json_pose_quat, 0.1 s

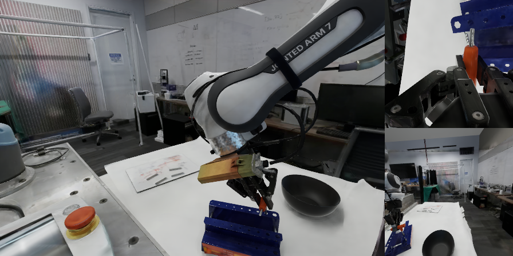R 498 138 138, -44 -26 -86, 84 21 -50, 19. Camera 319 519 472, 72 -61 -32, -65 -76 -2
{"arm": {"position": [0.498, 0.138, 0.138], "rotation": [0.102, -0.578, -0.771, 0.247], "gripper": 0.019}}

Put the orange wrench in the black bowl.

{"arm": {"position": [0.499, 0.137, 0.150], "rotation": [0.112, -0.577, -0.776, 0.228], "gripper": 0.000}}
